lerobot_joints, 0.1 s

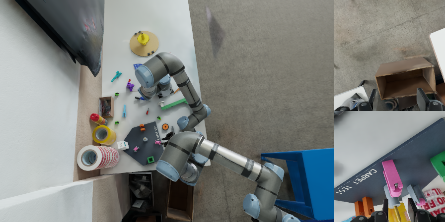R joints 14 -102 -116 -86 55 -20, 191 115 111, 67 -29 -68, 60 76 27, 31. L joints 37 -68 -98 -104 90 -13, -92 643 390, 1 0 -100, 64 77 0, 58. Camera 219 244 1429, -11 -24 -96, -91 42 0
{"right_j1.pos": 14.3, "right_j2.pos": -101.8, "right_j3.pos": -115.8, "right_j4.pos": -86.1, "right_j5.pos": 54.5, "right_j6.pos": -20.0, "right_grip.pos": 35, "left_j1.pos": 37.2, "left_j2.pos": -68.4, "left_j3.pos": -98.2, "left_j4.pos": -103.8, "left_j5.pos": 90.1, "left_j6.pos": -12.9, "left_grip.pos": 66}

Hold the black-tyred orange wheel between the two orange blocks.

{"right_j1.pos": 14.3, "right_j2.pos": -101.9, "right_j3.pos": -115.9, "right_j4.pos": -86.0, "right_j5.pos": 54.5, "right_j6.pos": -20.1, "right_grip.pos": 35, "left_j1.pos": 37.2, "left_j2.pos": -68.4, "left_j3.pos": -98.2, "left_j4.pos": -103.8, "left_j5.pos": 90.1, "left_j6.pos": -12.9, "left_grip.pos": 66}
